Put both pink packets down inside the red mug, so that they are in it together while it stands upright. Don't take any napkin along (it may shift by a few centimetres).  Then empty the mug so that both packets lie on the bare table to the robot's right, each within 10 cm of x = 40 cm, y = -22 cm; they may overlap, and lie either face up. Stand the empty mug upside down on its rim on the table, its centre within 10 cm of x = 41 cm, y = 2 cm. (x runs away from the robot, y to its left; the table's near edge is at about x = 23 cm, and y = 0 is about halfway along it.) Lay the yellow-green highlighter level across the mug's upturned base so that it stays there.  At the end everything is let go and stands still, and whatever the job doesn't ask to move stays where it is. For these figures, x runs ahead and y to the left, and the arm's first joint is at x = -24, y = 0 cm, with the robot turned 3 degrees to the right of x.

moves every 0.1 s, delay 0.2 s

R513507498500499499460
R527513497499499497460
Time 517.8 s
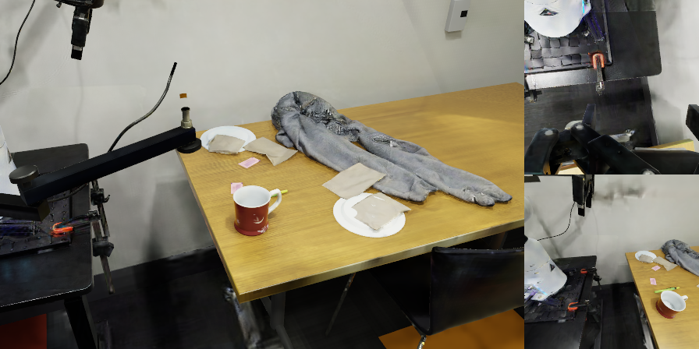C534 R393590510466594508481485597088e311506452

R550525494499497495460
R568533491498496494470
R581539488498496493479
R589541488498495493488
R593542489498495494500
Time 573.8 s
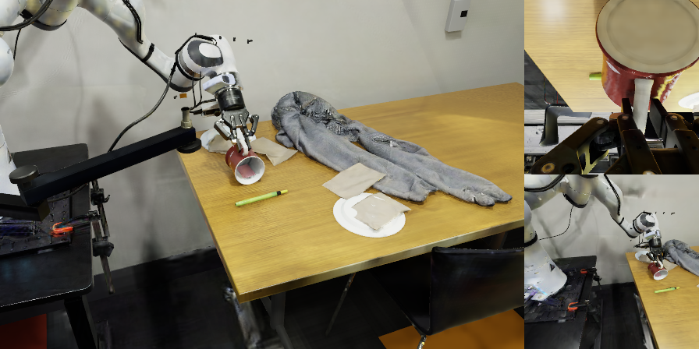C534 R486669539527566430593499536024e374564543

R510504502491498498500
R510502501492498498500
R509502501493499498500
R508502501494499498500
R507502500494500498500
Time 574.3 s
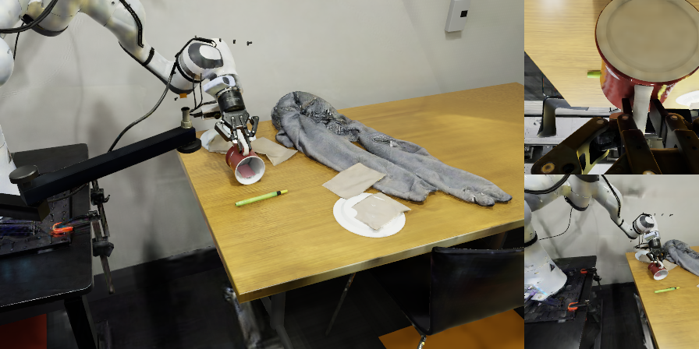C534 R487670540529563428593501537024e375567543

R506502500495500499500
R506502500495500499500
R506502501496499499500
R505502502497499499500
R503502503
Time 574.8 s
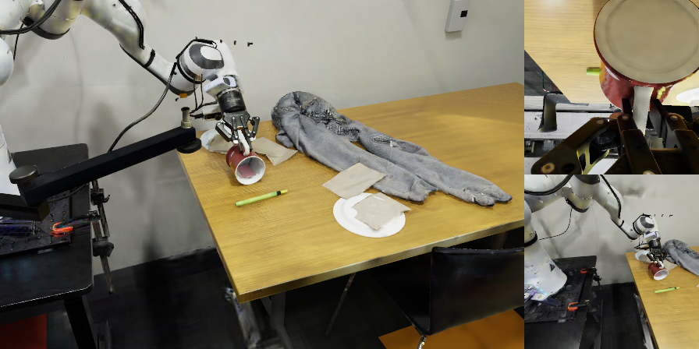C534 R488670539529560425593501537024e375569543

R501502503
R501502503
R501502503
R501502503
R501502503
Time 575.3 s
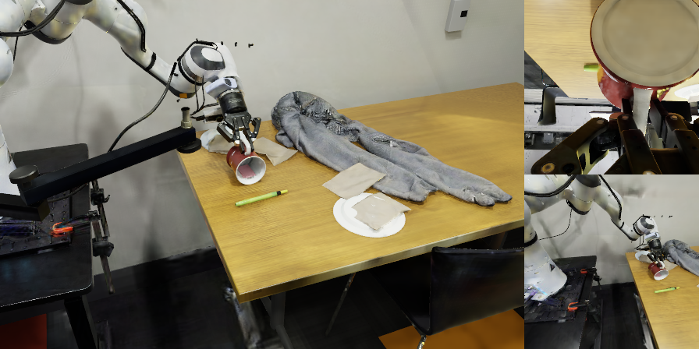C534 R488670539530558424593502537024e376571543

R500502503
R500502503
R500502502
R500502502
R500502502
R500501502501500500476
R500501502501500500476
R500502502501500500478
R498503500501500500487
R498503500501500500487
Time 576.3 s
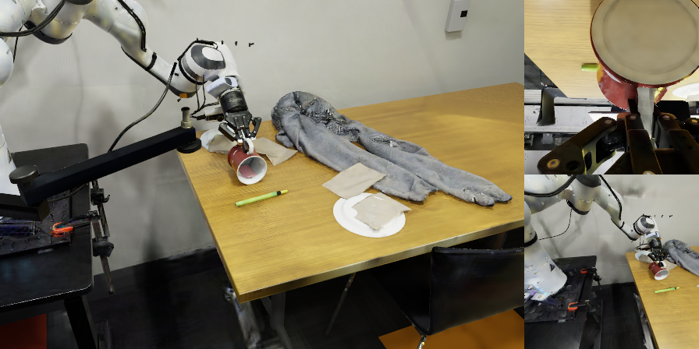C534 R489670540530558424593501538013e376571543

R498503500501500500487
R498503500
R498503500
R499479498499501500490
R500456497497501499490
R508451485497504499490
R515447473497507499490
R519448461497509500490
R521457453497511502490
R522464451498512503490
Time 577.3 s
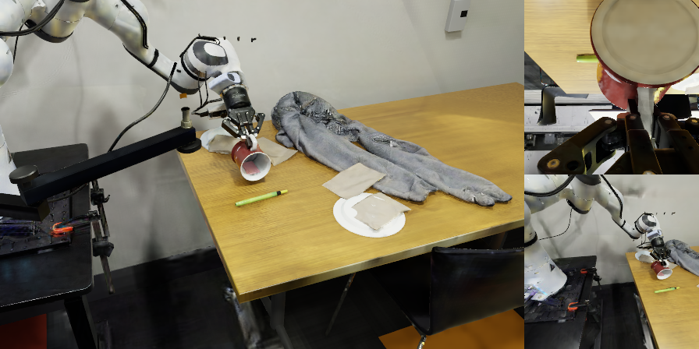C534 R493665538530557424593499535013e378570542

R521468452498512504490
R514471467498509504490
R514472470499509504490
R514474470499510504490
R517475466499511504490
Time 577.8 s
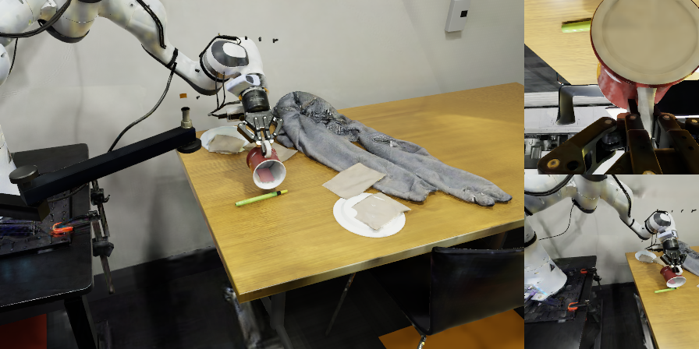C534 R502661521520558421597498523013e388569537

R514477472499508504490
R516480469500508504490
R515481467501508504490
R516482463501509504490
R512481471500507504490
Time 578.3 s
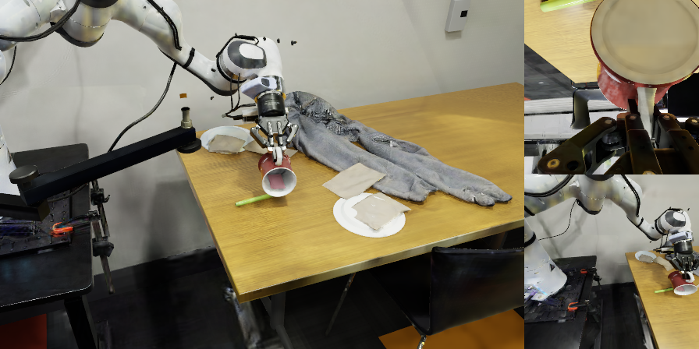C534 R510659508510561422599498511013e397570531

R509484469505505504490
R505487467509503504490
R503489465512502504490
R499490459517501504490
R494491456521501504490
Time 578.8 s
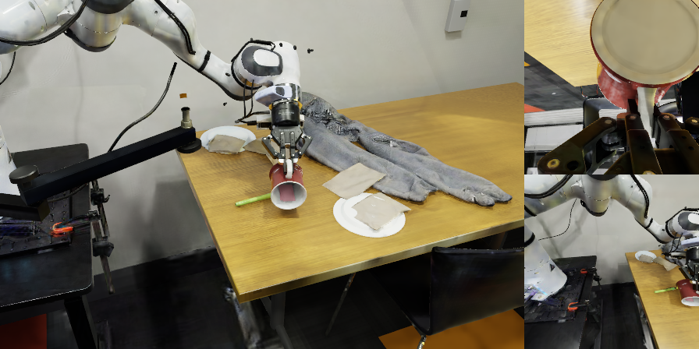C534 R516662495504567426600498504013e404569524

R490488468518500504490
R486490474521500505490e502445479
R484494481524499505490e503445474
R484498483527499505490
R484497481527499504490
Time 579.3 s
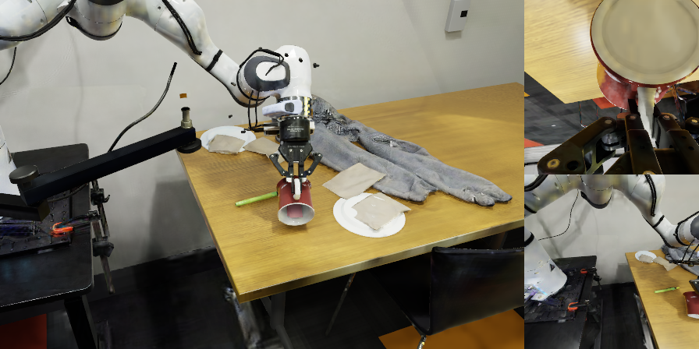C534 R519666481503582443600498502013e409561517

R485491486521498504490
R485489489520498504490
R484491494518497503490
R485492495518497503490
R485491496514497503490
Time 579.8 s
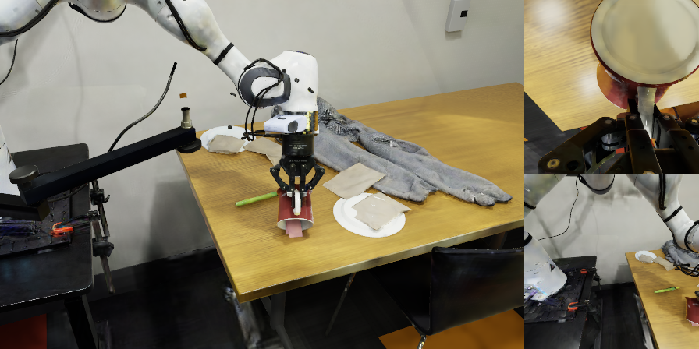C534 R519669475501593464600499501013e413552507

R485491497516497503490
R485491498517497503490
R485491498519497503490
R485491497522497503490
R486490497525497502490
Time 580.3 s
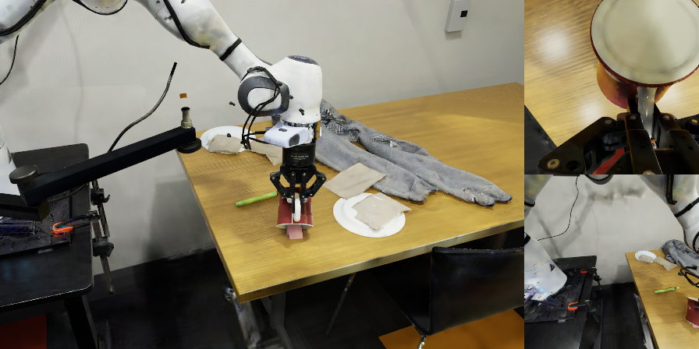C534 R519671472500599485600500500013e417547497

R486488499519496502490
R486486501512496502490
R485485506506496502490
R484487512504496503490
R483488512503496503490
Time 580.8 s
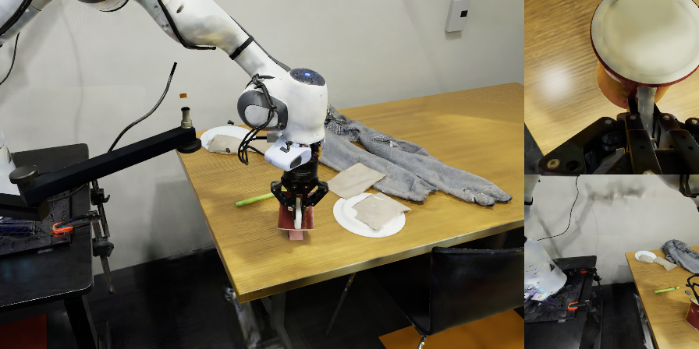C534 R520672468501600504600499500013e419545487

R483489508503496503490
R484489504502497503490
R486491501501498503490
R490494499
R495498497
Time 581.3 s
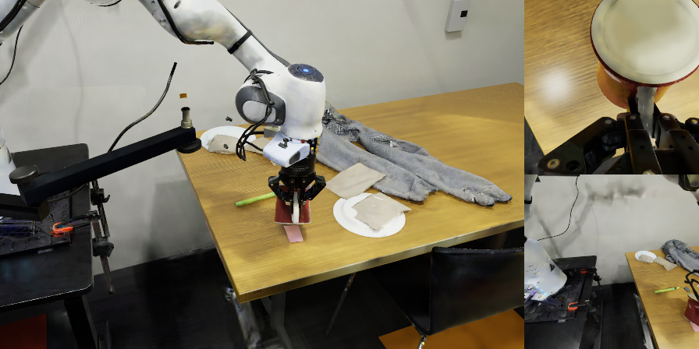C534 R517670472500600506600500503013e418542487

R498501496
R501503497
R502503498
R503503499
R504503499
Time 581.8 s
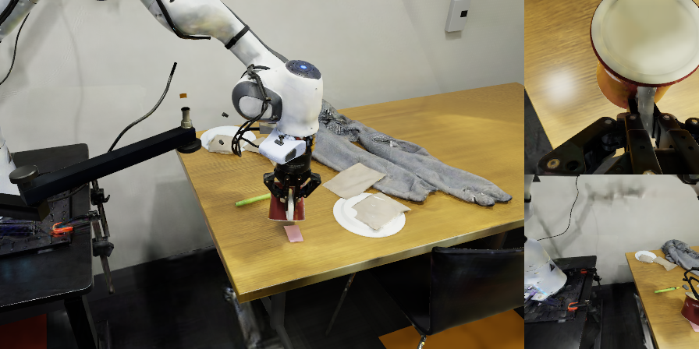C534 R515668472498600507600502504013e417540487

R504503498
R504503498
R504503498
R504503499
R504502500
R504501500
R504500500
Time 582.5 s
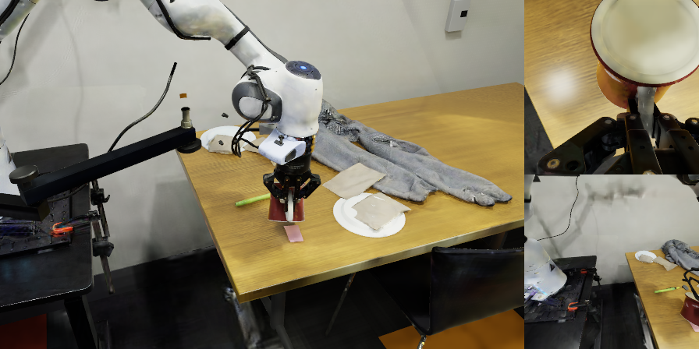C534 R515668471498600506600502504013e417540487

R503500500
hold
hold
hold
hold
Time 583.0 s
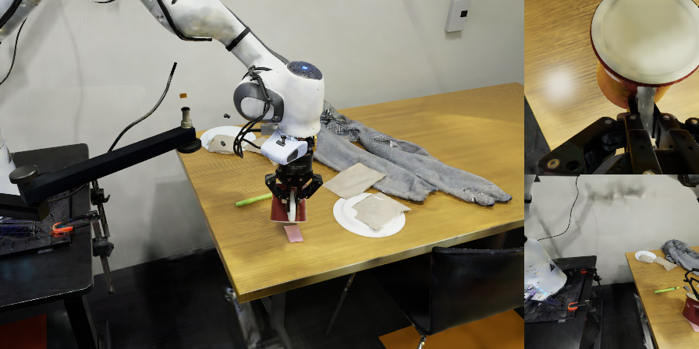C534 R516669471498600506600502504013e417541487

R495487519506498500490
R490475539511495500490
R487477553515493501490
R483482560517491501490
R480490559517491501490
R481495542513493501490
R480500539513493501490
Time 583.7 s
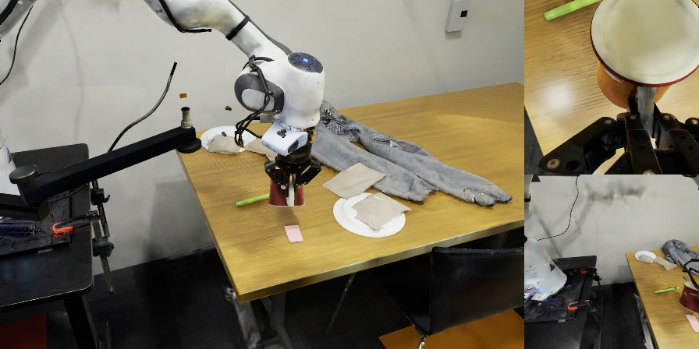C534 R515665484497599516600502509013e416539487

R479501540514492501490
R479501546516491502490
R482499538513493501490
R483500539513493502490
R483501541514493502490
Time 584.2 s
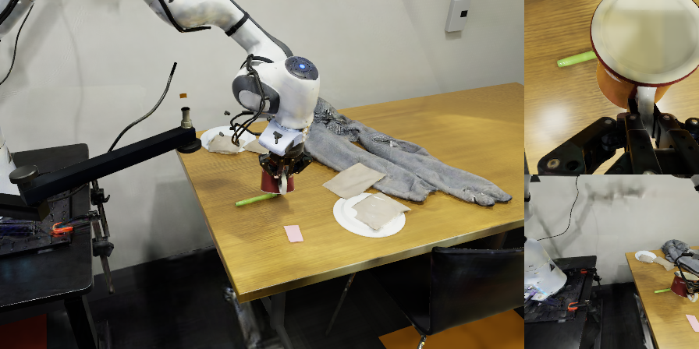C534 R510668500493596528598502518013e416539487

R482503547515492502490
R486503537513493501490
R487505539513493502490
R488506541514493503490
R489507547515492503490
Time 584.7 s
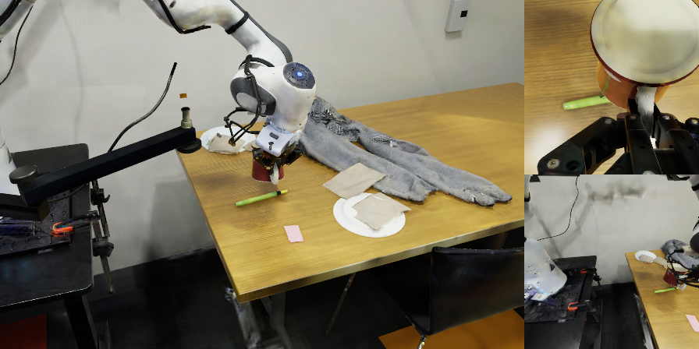C534 R505669514488591540597502525013e416540487

R492506538512494502490
R494512535511495502490
R494516532511495502490
R495518530511495502490
R496519527510496502490
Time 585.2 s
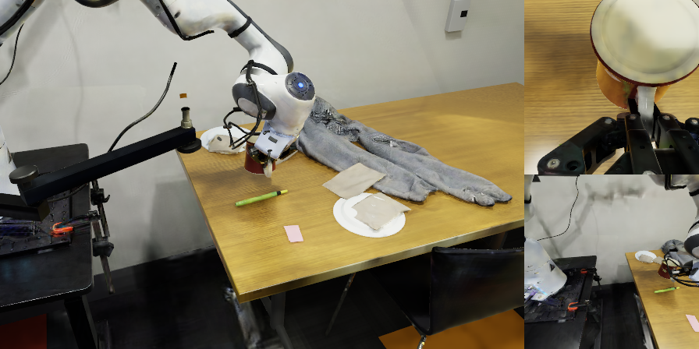C534 R501672527481585549595502532013e419544487

R497515522509497501490
R499513516507498500490
R500510511506498500490
R500509508505499500490
R500508507505499500490
